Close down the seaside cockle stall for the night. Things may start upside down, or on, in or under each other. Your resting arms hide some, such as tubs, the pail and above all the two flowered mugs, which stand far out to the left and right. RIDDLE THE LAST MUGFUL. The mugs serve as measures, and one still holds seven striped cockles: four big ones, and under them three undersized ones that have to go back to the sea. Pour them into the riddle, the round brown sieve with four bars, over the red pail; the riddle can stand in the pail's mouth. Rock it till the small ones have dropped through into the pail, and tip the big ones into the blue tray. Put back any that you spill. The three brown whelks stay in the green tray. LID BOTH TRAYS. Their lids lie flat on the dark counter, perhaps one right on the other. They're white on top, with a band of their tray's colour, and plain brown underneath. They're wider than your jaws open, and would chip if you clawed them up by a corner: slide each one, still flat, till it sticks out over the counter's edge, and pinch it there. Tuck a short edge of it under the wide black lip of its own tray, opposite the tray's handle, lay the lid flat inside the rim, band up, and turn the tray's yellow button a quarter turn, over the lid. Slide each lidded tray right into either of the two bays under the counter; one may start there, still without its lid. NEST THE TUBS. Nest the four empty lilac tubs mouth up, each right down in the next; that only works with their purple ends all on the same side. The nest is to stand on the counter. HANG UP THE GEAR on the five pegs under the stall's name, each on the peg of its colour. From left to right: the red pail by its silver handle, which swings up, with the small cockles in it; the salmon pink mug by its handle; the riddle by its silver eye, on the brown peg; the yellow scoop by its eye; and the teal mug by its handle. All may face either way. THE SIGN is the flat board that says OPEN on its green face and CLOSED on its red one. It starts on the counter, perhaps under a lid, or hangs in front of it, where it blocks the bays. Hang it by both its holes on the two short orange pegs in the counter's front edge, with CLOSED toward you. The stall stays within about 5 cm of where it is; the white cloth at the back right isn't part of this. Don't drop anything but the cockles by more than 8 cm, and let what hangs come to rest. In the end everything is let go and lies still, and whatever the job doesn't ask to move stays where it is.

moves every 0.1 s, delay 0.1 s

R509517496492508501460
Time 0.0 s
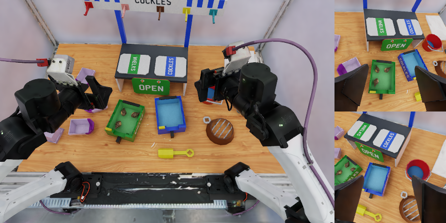C563 R539629344463533587593506537085 L454631338532528591594476474086

R517534492484516502460
R526553488475524503464
R531566485470529504490
R533572484467531504494
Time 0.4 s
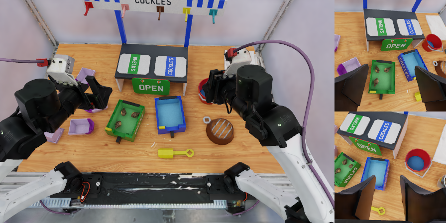C563 R543636342472543585596512526041 L454631338532528591594476474086

R533573483467532504500
R533573485467533504500
R532572484467533504500
R532570484468533504500
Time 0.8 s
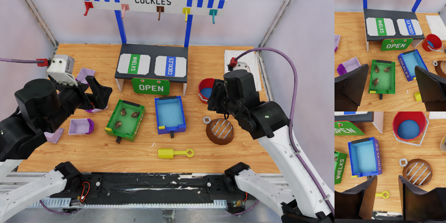C563 R550657338491569572598519494038 L454631338532528591594476474086

R531568484468533504500
R530567484470532504500
R529566485470530505500
R526563489475525504500
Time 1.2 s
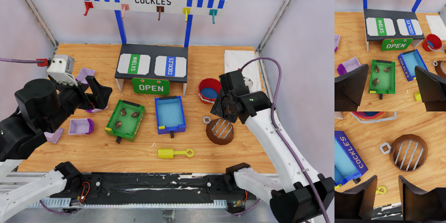C563 R560678336509588546590512458038 L454631338532528591594476474086

R523558493480521503500
R515546494487513502500
R510536497493507501500
R505520499498503500500
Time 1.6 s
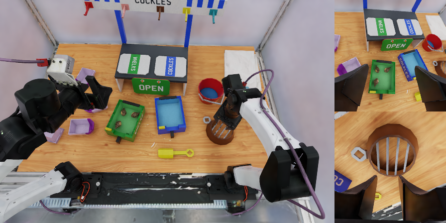C563 R567696333515596522579501439038 L454631338532528591594476474086

R503510501
R502504501
R502503499
R502504497
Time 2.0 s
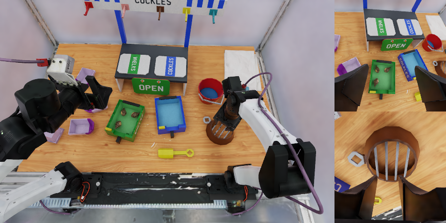C563 R567698334515597522579502438038 L454631338532528591594476474086

R502504497
R502503497
R502502498
R502501498
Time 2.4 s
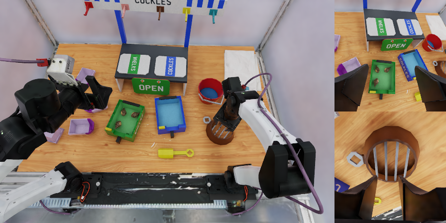C563 R567699333515597521579501438038 L454631338532528591594476474086

R502501499
R502501499
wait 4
R502507504501500500500
R503514508503500500500
R504520509
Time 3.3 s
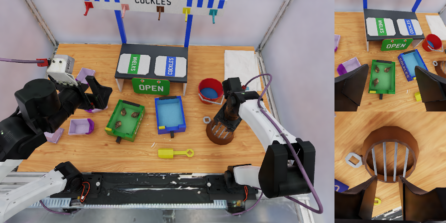C563 R568700333515597521578501437038 L454631338532528591594476474086

R504521509502499500500
R503518507501499500500
R503515505500498500500
R501509503
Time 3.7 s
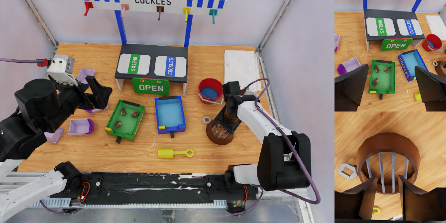C563 R569707334516597519577500436038 L454631338532528591594476474086

R500503503
R499500503501497500500
R499499503501497500500
R499499502
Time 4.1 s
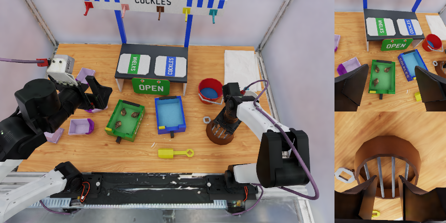C563 R570709334516597519576500435038 L454631338532528591594476474086

hold
R499499501501498500473
R499499501500498500473
R499499501500499500480
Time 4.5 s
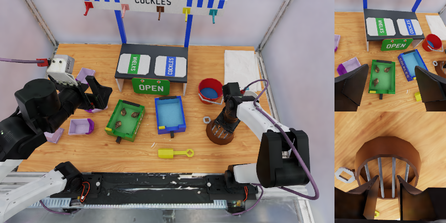C563 R570709334516597519577500437028 L454631338532528591594476474086

R499499501500499500486
R499499501500500500486
R499499501500500500486
R499486496498499500490 L510504499491505494460
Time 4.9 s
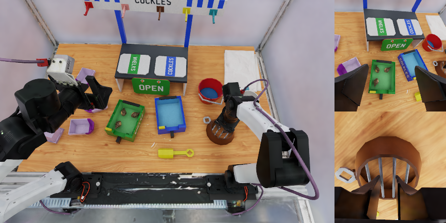C563 R570709334516597520578500437025 L454631338532528591594476474086

R499473491496499501490 L520508497482510487460
R486455499503492503490 L527508502473512480460
R472442510512485505490 L529503506468512475477
R453438519522474508490 L530497508467511472482
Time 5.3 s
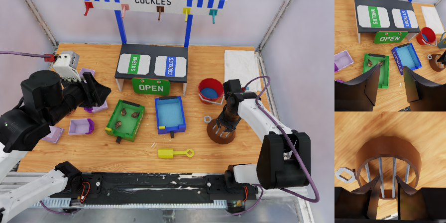C563 R569703335515597520580500439025 L458635340539539583590464475038

R440440523527467509490 L530494508466511470492
R434445522529464510490 L530493508466511469500
R431445524531463511490 L528490508467510469500
R429441528533463512490 L527488509467510469500
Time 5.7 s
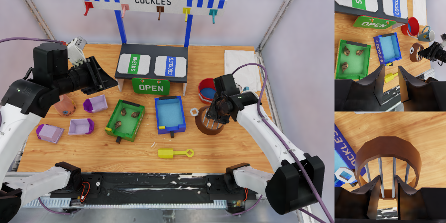C563 R552688339498590544594517470025 L464639347554554565577437489025

R428436530535462513490 L527487509467510470500
R426432530536461514490 L526487511467509470500
R425429528537460515490 L525487512467509470500
R424426526538460516490 L524486513467509469500
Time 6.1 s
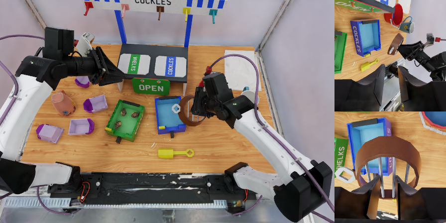C563 R533676343470575558595529511025 L471640354571555543557419510025

R424424524538459516490 L522484514467509469500
R426426522537461515490 L521483517468509470500
R429431519535462514490 L521481520470508470500
R442443516528470512490 L525484520475507473500
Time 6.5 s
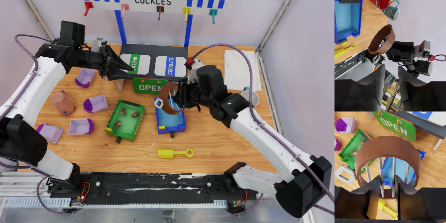C563 R514662348441554560580530551025 L477643361586547522537415537025

R455452513522477510490 L528489518479506477500
R470461509516485508490 L528492509487505484500
R480467505512490507490 L527497501492504491500
R486471502510493507490 L519497495496504494500
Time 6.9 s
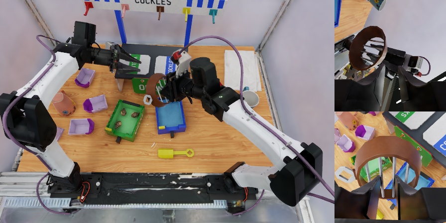C563 R504657352428544554567525570025 L484644367593534512523419554025

R488472502508495507490 L510496497498503496500
R489473502508496507490 L502497499499502497500
R490474502507496507490 L500497500499501497500
R491476502507497506490 L499497499499501497500
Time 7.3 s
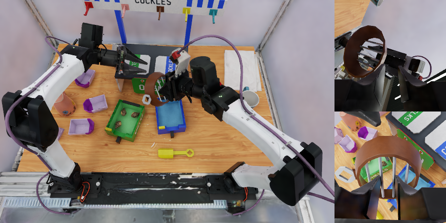C563 R503655352426541553565524572025 L489644366594532510522419555025

R494482501505498504490 L499498499499501498500
R497490500503499502490 L499498498
R500497499 L499498498
L499498499
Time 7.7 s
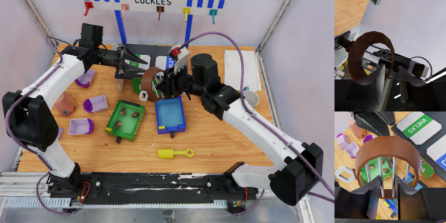C563 R500649352423535553562524575025 L489644366595531509521419555025

R502501499
R502501499
R502501499
R502501499
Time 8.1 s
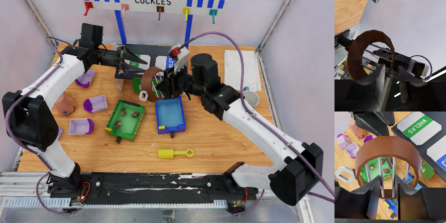C563 R500649352423535553562523575025 L489643366595530508521419555025

R502501499
R502501499
R501501499
R501502500
R501503500
R501503500
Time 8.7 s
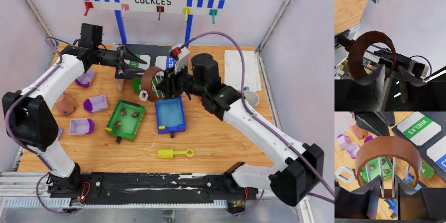C563 R500649352422534553562523575025 L489643366595531508521420556025

R501503500
R501503500
R501503500
R501503500
R501503500
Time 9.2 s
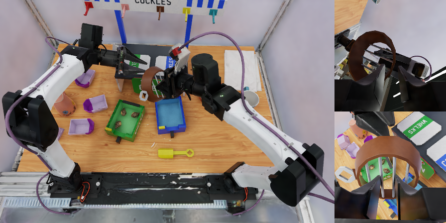C563 R500649352422534553562523575025 L489644366595531508521420556025

R500502500
hold
L508498503502499500500
L515498504503497501500
L517498505503497501500
L519500504503497501500
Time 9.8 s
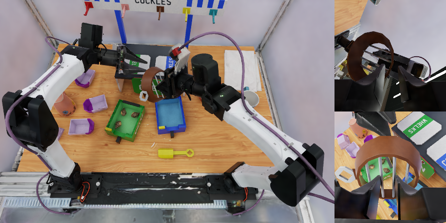C563 R500649352423535553562523575025 L489643367595531509521419555025

L518502502
L516503503501499500500
L515505502
L512506502
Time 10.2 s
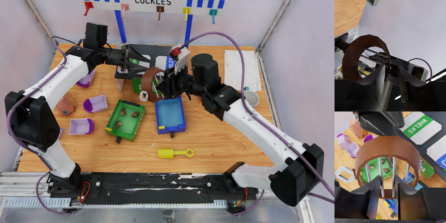C563 R500649352423535553562523575025 L494643367595531510521418554025

L512505501
L512504500
L512506500
L510506500
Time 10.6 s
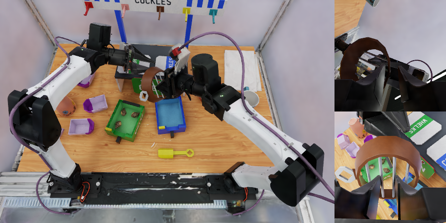C563 R500649352423535553562523575025 L496643367595531510521418554025

L507507501
L505507501
L504507500
L504507500
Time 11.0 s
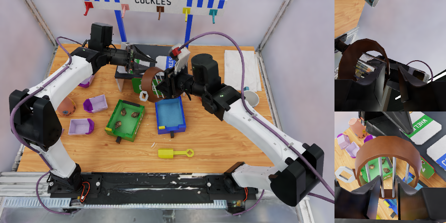C563 R500649352423535553562523575025 L497643367595530510520418554025

L504506500
L504506499499500501475
L503505499499500501475
L501504500499500500484
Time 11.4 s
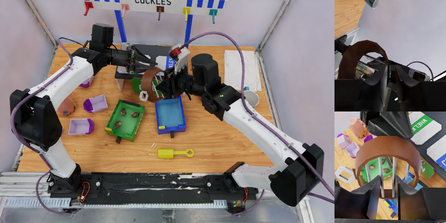C563 R501649352423534554562523575025 L498644367595531511520418554010

R500503498
R499502498
R499502498
R499501499
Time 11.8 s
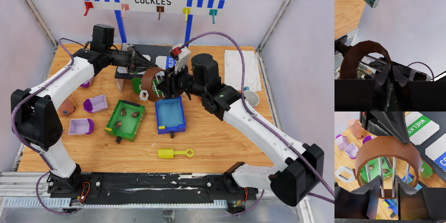C563 R501649353423535554563523574025 L498645367595531511520418554005

R499501499
R499501499
R499501499
R499501499
R499501499
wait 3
R499501499500499500514
R499501499500499500511
R499501499500499500510
R502501502
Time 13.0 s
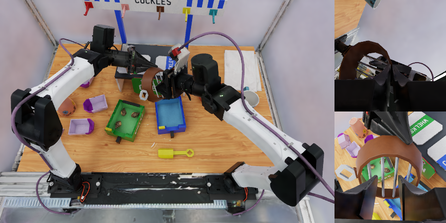C563 R500649352422535552561523576036 L498645367594531511520419555004

R502501503
R503500503
R503501503
R503501503
R502500503
R502500502
R511500493498501499500
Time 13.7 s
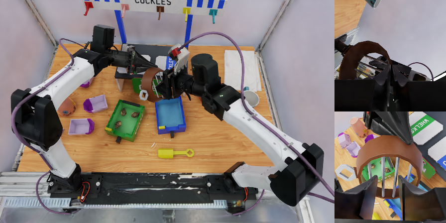C563 R500649352422535552561523576036 L498645367594531510520419556004

R521501483496500498500
R535496475498500498500
R546488470501500499500
R554487472506502499500
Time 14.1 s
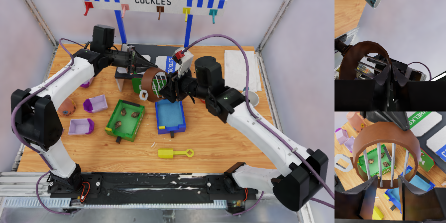C563 R506651349424538553563524574036 L498645367594531510520419556004

R557493475508502498500
R558504477507503497500
R557510479507503496500
R553510480507503497500 L510501503510502504496
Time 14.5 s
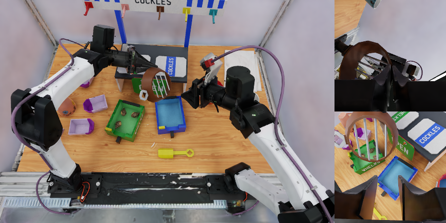C563 R526648344429534562570517570036 L498645367594531510520419555004

R549508481507502497500 L520503506519504508496
R540505486506502497500 L535501508530508511496
R532503490505503498500 L545498507537510513496
R515503492 L549497505541512514496
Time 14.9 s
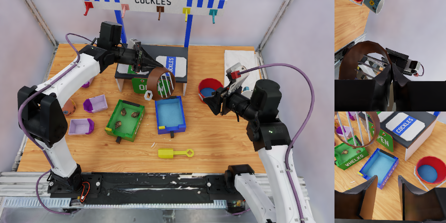C563 R544649341439530573578510562036 L505645369593535511528412539004

R503502492501497500500 L550499503542512514496
R497501494500495500500 L548501501542513514496
R496500495500496500500 L546504499542513514496
R496500495499496500500 L544504496543513513496
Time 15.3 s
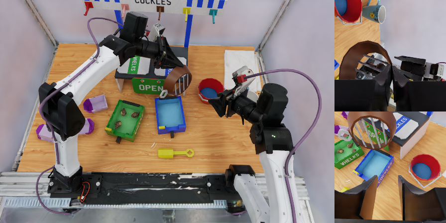C563 R547650340440529574579507561036 L523643369591540512541409496004

R497500496499497501500 L542503494544513513496
R497500496 L539502491545514512496
R498498498 L537501489546514511496
L534505489546514510496
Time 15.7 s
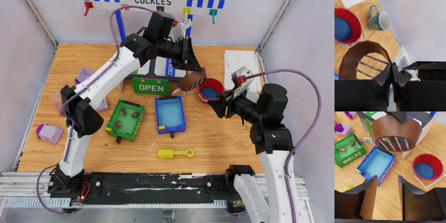C563 R546650339438530572577508563036 L539643365589544514545424453004

L533507491546514510496
R501498500 L533509498547514509496
R501498501 L534510504548514507496
R501498501 L533517510549513507496
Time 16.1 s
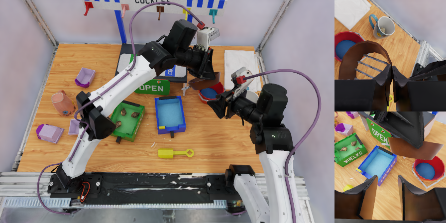C563 R546650339437530572577509563036 L552647359588545516538454420004

R500498501 L534520516550513505496
R500498501 L534525525552514503496
R500498501 L532534530552514503496
R500498501 L523549529549513505496
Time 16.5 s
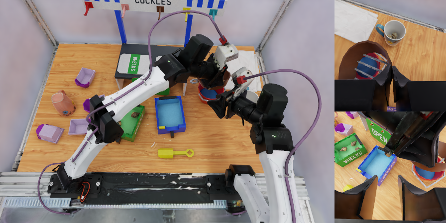C563 R546650339437530572577509563036 L561656359587545520524495403004

R500498501 L516556525547512506496
R500498501 L508552518535509504496
R500498501 L504537512526507501496
R500498501 L505515508517504497496
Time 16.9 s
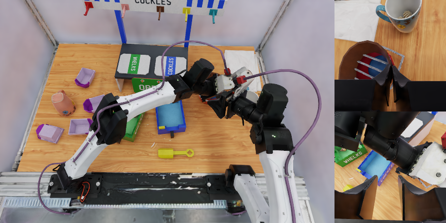C563 R546650339437530572577509563036 L563683363583551522508528404004

R500498501 L504509506510501496496
R500498501 L504498505506499496496
R500498501 L503496504504499497496
L503492504503498497496
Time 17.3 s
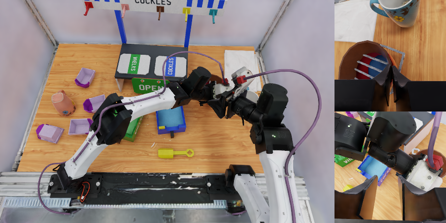C563 R546650339437530572577509563036 L563689364584549523505536407004

L502493503502498498496
L502493503502498498496
L502493503502498498496
L502493502502499498496
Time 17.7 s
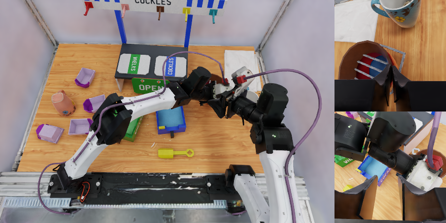C563 R546650339437530572577509563036 L563689364584548523505536407004

L502494502
L501496501
L500497501
L500498500
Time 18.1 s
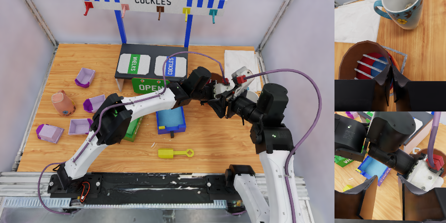C563 R546650339437530572577509563036 L564688364585547525506538408004

hold
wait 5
R504501486500495501500 L500501500
R509501472500490501500 L501504501501500499496
R527499471505495501500 L501508500
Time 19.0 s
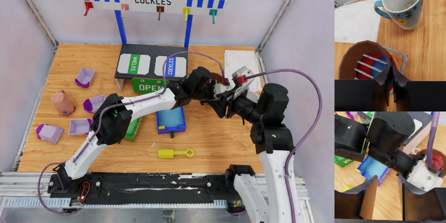C563 R548650339437529572577508563036 L564688364585547525506538408004

R538499473509499501500 L501512500500500500496
R538502481510504500500 L501509500
R532507489508506500500 L502504501
R512509493503501502500 L502504501500500500516
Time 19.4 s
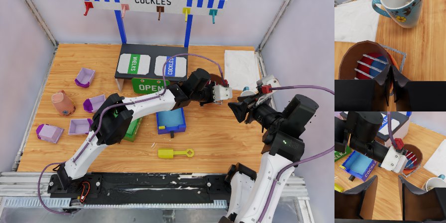C563 R565648336449523583585499553036 L564690364585547525506538408004

R498511493500496503500 L501505501500500500516
R491511494499495504500 L501505500500500500515
R491511494498495504500 L501506500
R492512494497496505500 L500507500
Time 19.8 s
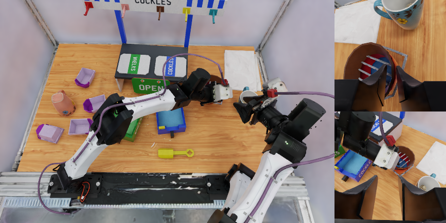C563 R568647336450521584585496552036 L564689365586545525507539408019

R493511494497497504500 L499508500
R494511495497497504500 L499508499
R495508496497499503500 L499508499
R497504497 L499507499
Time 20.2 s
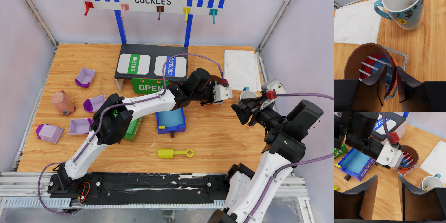C563 R567649335447521582584498554036 L564689365586545525507539408019

R498502498 L494498495
L488487491499500502500
L485477489
L485460488
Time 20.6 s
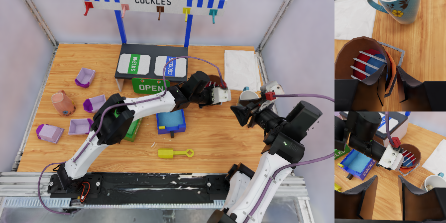C563 R566650334447521582584500554036 L563694363584549524506537407019

L488456491501500497500
L493459495502500496500
L496466496501500496500
L497474497
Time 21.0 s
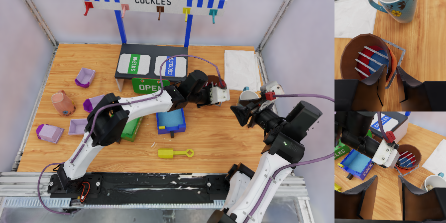C563 R566650334447521582584500554036 L560690362584549525506537407020

L484482488498499503520
L471487479495498509520
L454491466492497515515
L445492458490496518500
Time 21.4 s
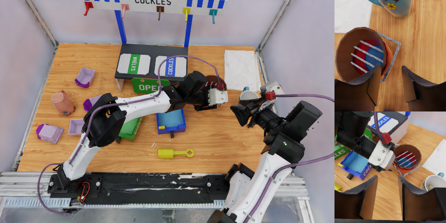C563 R566650334447521582584500554036 L555691358581554523504535406039

L438495453489495520500
L434499452488494521500
L432503450487494523500
L431507449486493525500
